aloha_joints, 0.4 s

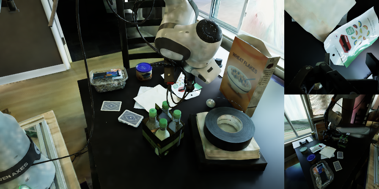R joints -1 30 3 -117 61 152 -17, 638 73 129, 27 45 -85, 47 71 53, 66. Camera 158 -402 621, 37 66 -65, 86 -52 -3
[-0.013, 0.520, 0.056, -2.047, 1.063, 2.656, -0.300, 0.75]

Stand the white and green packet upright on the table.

[-0.031, 0.623, 0.094, -1.968, 1.133, 2.701, -0.374, 0.75]
